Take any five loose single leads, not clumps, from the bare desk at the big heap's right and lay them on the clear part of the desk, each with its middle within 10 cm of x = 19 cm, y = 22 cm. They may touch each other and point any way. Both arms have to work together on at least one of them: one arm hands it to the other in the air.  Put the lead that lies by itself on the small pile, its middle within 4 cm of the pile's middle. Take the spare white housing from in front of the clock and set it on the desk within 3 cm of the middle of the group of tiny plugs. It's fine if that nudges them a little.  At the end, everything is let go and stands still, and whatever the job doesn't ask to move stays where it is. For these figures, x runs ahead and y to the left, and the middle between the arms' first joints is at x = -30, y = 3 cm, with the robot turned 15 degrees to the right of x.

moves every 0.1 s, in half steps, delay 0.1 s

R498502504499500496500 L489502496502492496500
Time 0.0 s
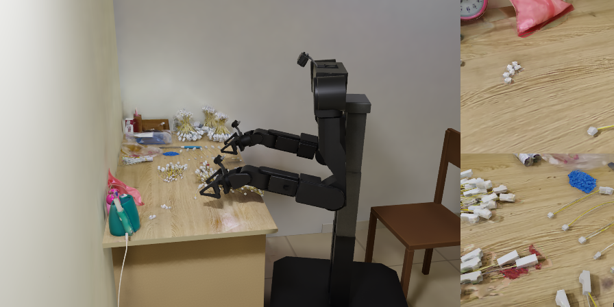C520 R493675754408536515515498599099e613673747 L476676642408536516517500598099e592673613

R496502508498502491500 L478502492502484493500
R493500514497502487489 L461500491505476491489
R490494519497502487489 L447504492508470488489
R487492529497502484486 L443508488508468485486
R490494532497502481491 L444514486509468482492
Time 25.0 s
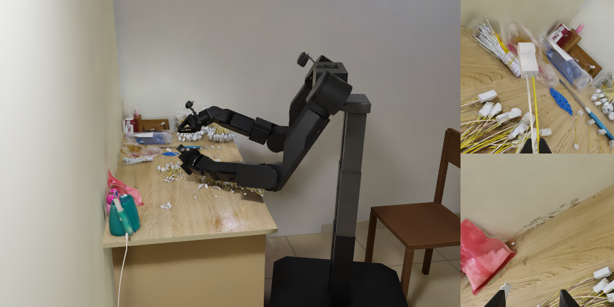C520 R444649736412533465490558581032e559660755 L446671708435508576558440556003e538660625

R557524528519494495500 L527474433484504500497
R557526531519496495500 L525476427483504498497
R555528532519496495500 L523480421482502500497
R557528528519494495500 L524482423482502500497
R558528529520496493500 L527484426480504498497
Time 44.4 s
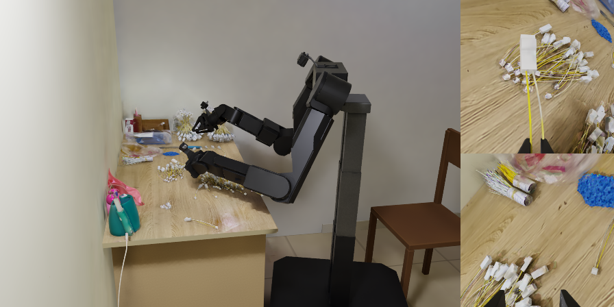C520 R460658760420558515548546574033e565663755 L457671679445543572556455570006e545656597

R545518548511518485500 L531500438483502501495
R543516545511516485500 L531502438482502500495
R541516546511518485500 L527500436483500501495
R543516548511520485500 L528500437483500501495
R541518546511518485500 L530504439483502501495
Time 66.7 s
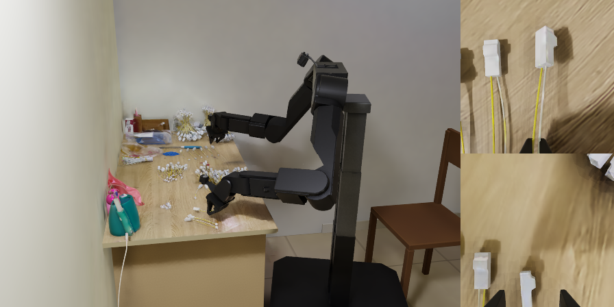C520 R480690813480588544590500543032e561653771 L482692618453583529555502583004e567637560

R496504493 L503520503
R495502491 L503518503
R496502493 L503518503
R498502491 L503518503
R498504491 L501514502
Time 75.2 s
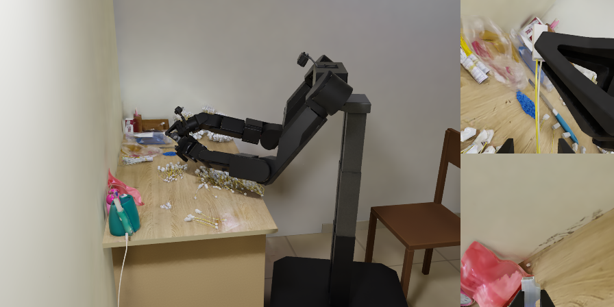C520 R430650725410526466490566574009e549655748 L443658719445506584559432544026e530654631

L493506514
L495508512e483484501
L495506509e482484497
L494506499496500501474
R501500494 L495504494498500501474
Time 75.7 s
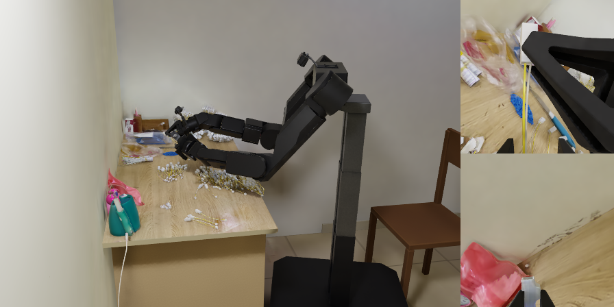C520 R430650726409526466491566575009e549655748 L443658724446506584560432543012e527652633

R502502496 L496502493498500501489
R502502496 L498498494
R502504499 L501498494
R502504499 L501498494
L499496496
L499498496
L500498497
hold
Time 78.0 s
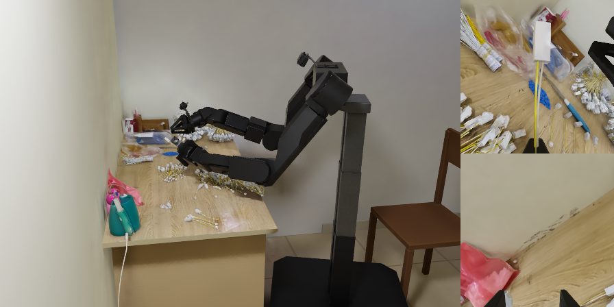C520 R436648734410532471499565576033e553657751 L445664715445511583558434548001e531654626

R528506549508516488500 L536498452484502500500
R530510555508518488500 L537502438483500501500
R529510557508518488500 L540508438483502501500
R529510554510518487500 L541502443483502501500
R529508554511518488500 L538500442481502503500
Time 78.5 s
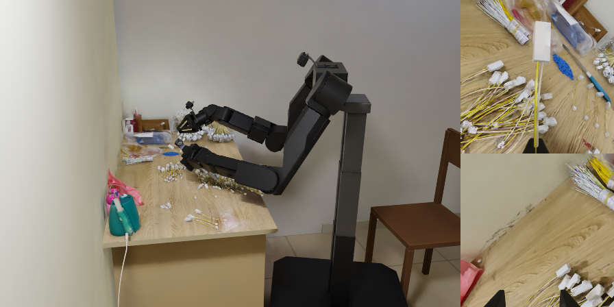C520 R443652746412545486518560578033e556659753 L451667701446526580557442558001e537657614

R531510552511516488500 L542502441481502503500
R531512550510516487500 L541506440480502501500
R528512549510516487500 L541506443482502500500
R528512547510516487500 L538504442482500500500
R530514548511518485500 L541504443482502500500
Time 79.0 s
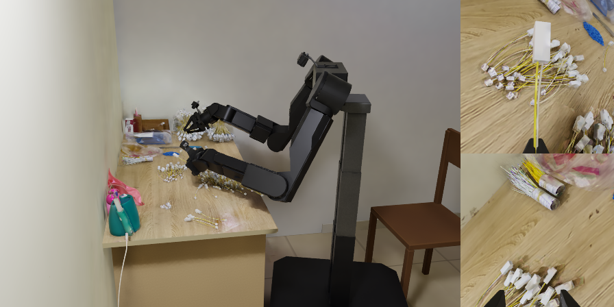C520 R451657760419559506541549577033e559659756 L458670683446544572556454569001e544656598

R528514547511516485500 L541506443482502500500
R528514547510514487500 L538508440480502501500
R529514551510516487500 L540506438480502501500
R531518550510518484500 L538506440480500498500e535494458
R530518548510516484500 L538508440480500498500e536492459
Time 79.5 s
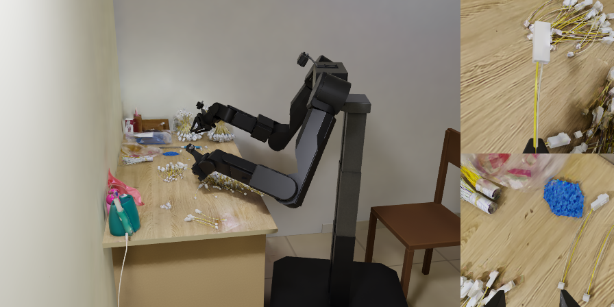C520 R458662772431568523559536572033e560659760 L466673666448558562555468577001e550653586

R527518548510516484500 L538506442482502500500
R529520554510518484500 L538510440480502498500
R527522551509516482500 L535512439480500498500
R524522550510516481500 L538514442479502499500
R521520550512518483500 L538516442480502498500
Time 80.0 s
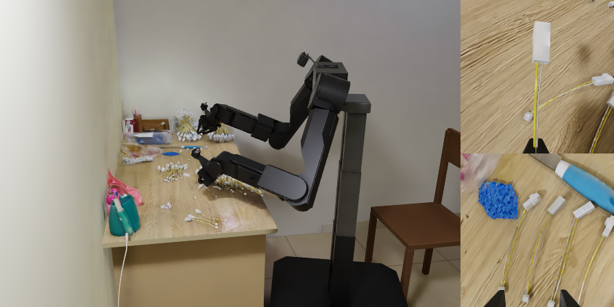C520 R466668783446576537574521564033e561657764 L473677650449570550555482582001e556648575

R517516548510518484500 L537520441483500498500
R516516544510516484500 L538522442484500500500
R516516547510516484500 L539524444486502499500
R514524548503512485500 L535524448486502499500
R511524548500510487500 L528520456489502499500
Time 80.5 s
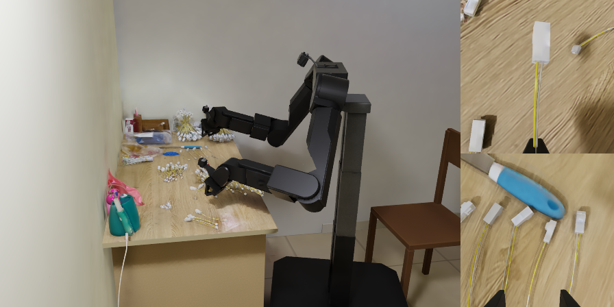C520 R471674793463580548584506554033e559655767 L480683634449577539554494584001e563642566

R513520547497508490500 L527518467493502498500
R509516539496506493500 L524514472494500499500e527496488
R508510535498506494500 L520512481494502499500e522500492
R503508526496504495500 L519510489
R499506524 L515508490497500500500
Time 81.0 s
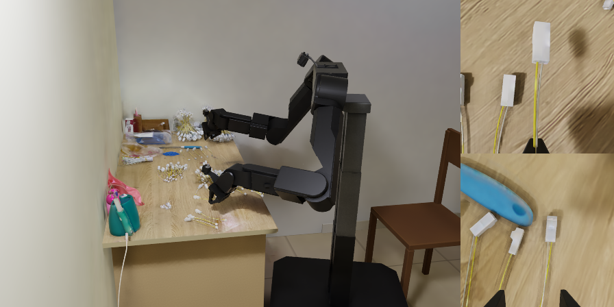C520 R473680799471583547586501551033e559653769 L483686627450579535555497584001e568639562

R501504523497504497500 L513508487
R502504522497504497500 L514508491
R499500524499504498500 L514508491499502498500
R501502523496504498500 L514510488496502498500
R499502521 L512510490
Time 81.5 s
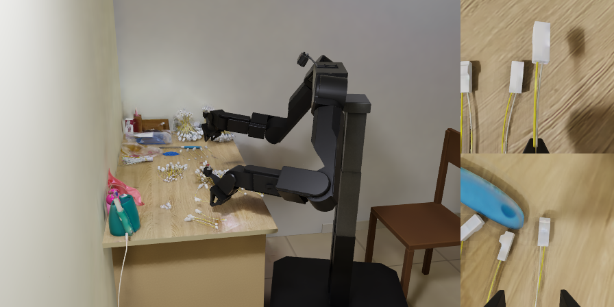C520 R474683801474586545587500549033e558653770 L484687625450580533555500584001e569638560

R498496517 L512510495
R499494511 L510510497
R498492510 L509508498
R498492510 L509508498
R498492510 L509508498
R498492510 L509508498
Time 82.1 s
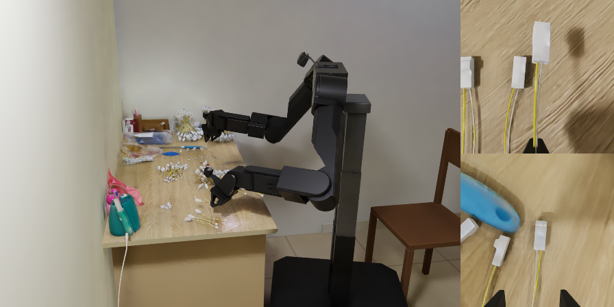C520 R474683803475586545587500549033e558652770 L485687624450580533555500584001e569638560

R498496507 L506504498
R500498503
hold
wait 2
R496508514499504498500 L501510502
R491516526495506497500 L501518502
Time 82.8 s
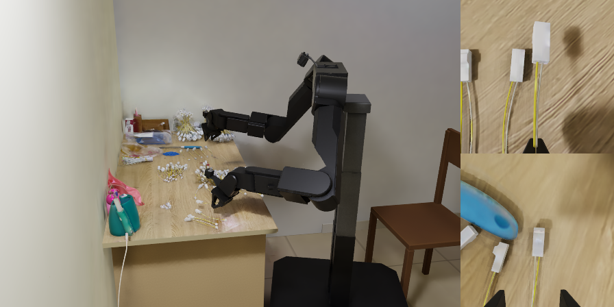C520 R473683805475586545588501548033e557651771 L485688624450580533555500583001e570638560

R492514522495506497500 L503520500
R497516518497506497495 L502524499
R497520515496504495495 L500530497
R497522513495504497500 L503536495498496494500
R496514511496504498500 L503536495499496493500
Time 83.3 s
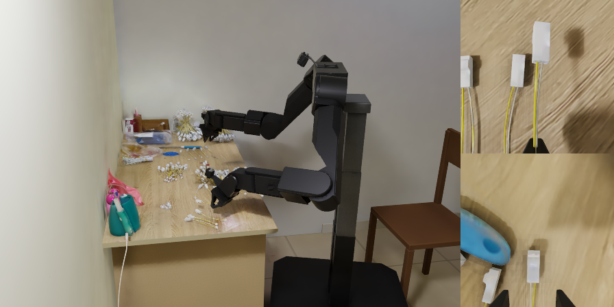C520 R471686810478588543590501544028e554648772 L485689623448579533556502583001e570638560

R500516503 L503532500501496494500
R499518498 L502532499501496494500
R499520496 L504534502
R499520496 L504534499501498494500
R498514494 L504532499
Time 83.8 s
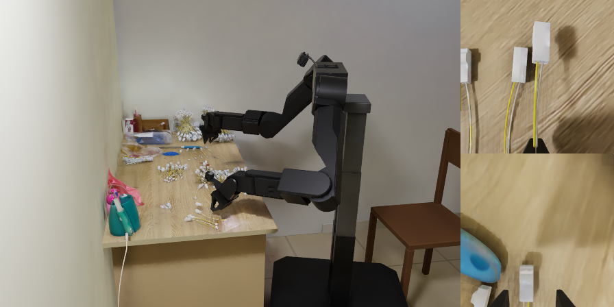C520 R472689812479588543590500543028e553647772 L485691623448579533555502583001e570639560

R498508491 L504528499501496494500
R495502491 L504524499501496494500
R495502491 L504522502
R495502491 L503520500
R495502491 L502520499
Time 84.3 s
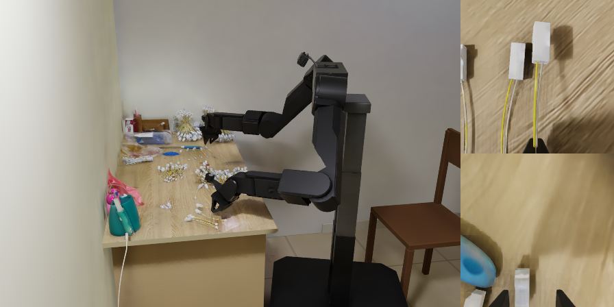C520 R472690813480588543590500543028e553647772 L485692624449580533555501583001e570639561

R495502491 L502516499
R496502493 L502508499
R499502496 L500504500
hold
hold
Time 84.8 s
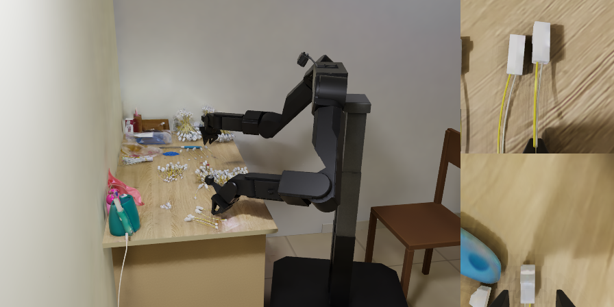C520 R471690812480588542590500543028e552647771 L485695623450580532555500584001e570640561

hold
hold
R500508497
R499514496
R501522494
R502522499
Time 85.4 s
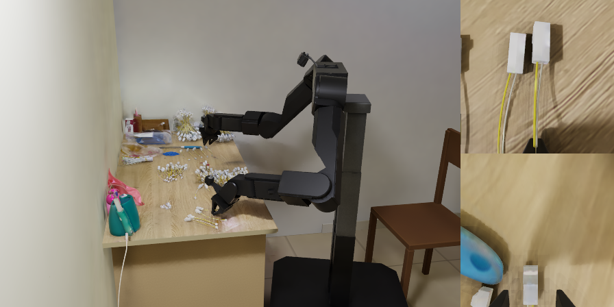C520 R471692811479588543590501543028e552648771 L485695623450580532554500584001e570640561

R500520503
R499518506
R500510503500500500472 L498498501500500500520
R500504500500500500472 L498498501500500500520
R500500500500500500487 L498498501501500502514
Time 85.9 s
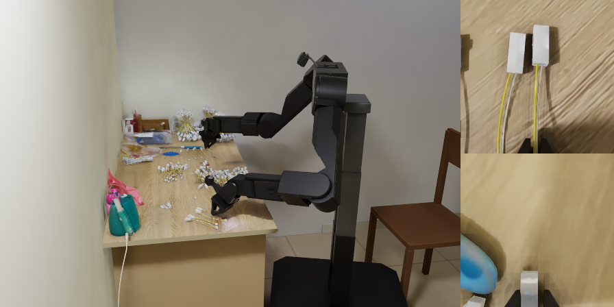C520 R471696812479588543590500543007e551648770 L485695623450580532554500584018e570640561

R500500500500500500493
R500500500500500500493
R500500500500500500493
hold
R499478498500496503493 L500478500503500500500
R497454497498494507493 L498458501508500501500
R485430479500486518493 L487434529518502506505
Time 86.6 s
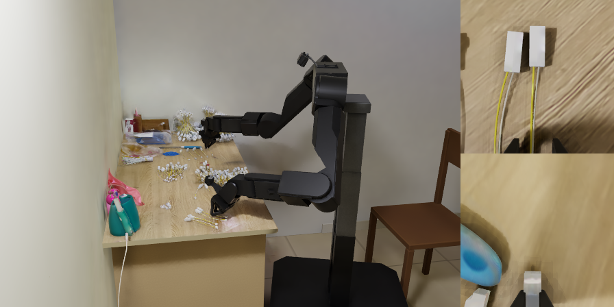C520 R470693809477590538589504545007e553649770 L485694624451580534553496585019e570641562

R476422462501478526493 L479418556523504509505
R474432454501478526493 L475422576525506511510
R473444449499482524493 L465424583524506514508
R475456451499484521493 L470432580525504511500
R475464442498486517493 L473440574522504510506
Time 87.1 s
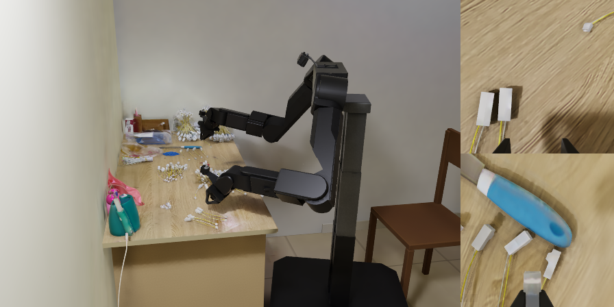C520 R464679798455584531579521558007e557653768 L481684635450572547553482583030e567644566

R475468435497486515493 L471442574519504510506
R471466433497486515493 L470442577518504509500
R473468434499488514493 L469448575515504508505
R474470431499488511493 L473456574514504507500
R472472432499486511493 L474460571514504507500
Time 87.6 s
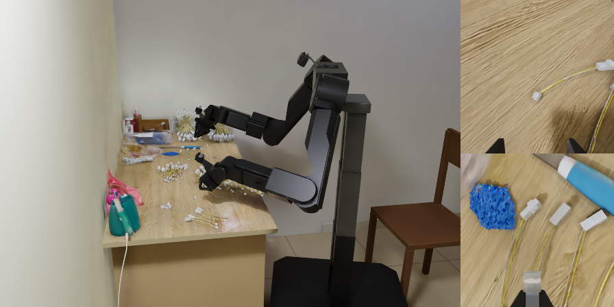C520 R457672783443579523570532564007e556655763 L474675652447563557554474580039e560650575

R470472436497482518493 L470466570519502507500e473528551
R474472441495480522493 L466472565522500505500e476528556
R488480461497486515493 L473482549520498502500
R491488464497488515493 L468476543519498505500
R483482454495484519493 L463472549524498506500
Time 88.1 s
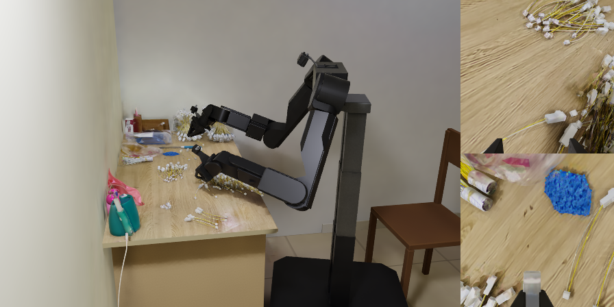C520 R450666770429569511553544572007e556657758 L469671667446551567556463574039e555657587

R487486456496486517493 L467476551522500505500
R486484455496486517493 L468476553521500503500
R483484452494484518493 L464478554521498503500
R484484453496486517493 L465476558521498503500
R483486449496486517493 L468476561521500503500
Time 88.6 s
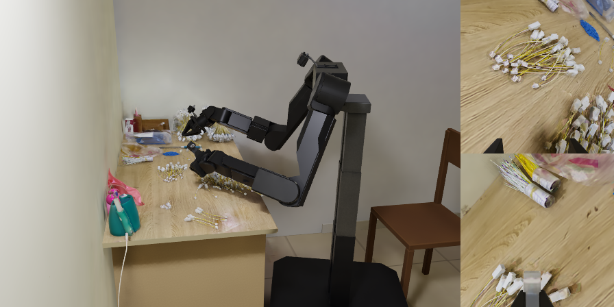C520 R445662758418558498536554576007e556658754 L463667680445537575557452566039e551660597

R481484446496484517493 L466478559521500503500
R483490449496486514493 L465482555520500502500
R478488445494486515493 L468480561520500502500
R474490438494484515493 L466482562518500503500
R477492441496484514493 L469482562518502503500
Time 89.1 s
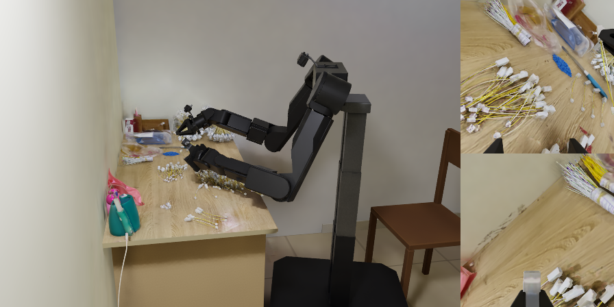C520 R439656743411541482514563577007e555659750 L456662696443519580559441555039e545661611

R476486447497486513493 L471484556517500502500
R477488454499488511493 L473488543514500501500
R481490456498488510493 L480490538511500501500
R485496463499490506493 L480490529507500502500
R488496471499494506493 L483488527507500502500
